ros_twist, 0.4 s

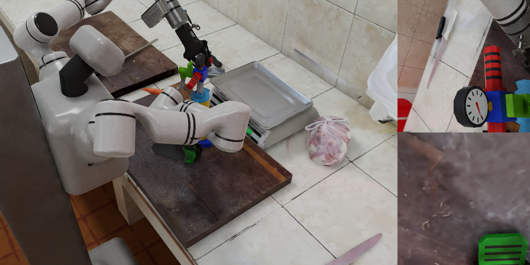R 298 -47 52, 35 21 -91, -52 85 0, 49. L 396 11 309, 12 -73 -67, -36 60 -72, 20. Camera -221 -833 1010, 42 60 -68, 82 -58 0

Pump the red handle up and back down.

right_twist: {linear: {x: 0.000, y: 0.000, z: 0.000}, angular: {x: 0.00, y: 0.00, z: 0.00}}
right_gripper: {position: 0.036}
left_twist: {linear: {x: 0.001, y: 0.000, z: 0.066}, angular: {x: 0.00, y: 0.00, z: 0.00}}
left_gripper: {position: 0.006}
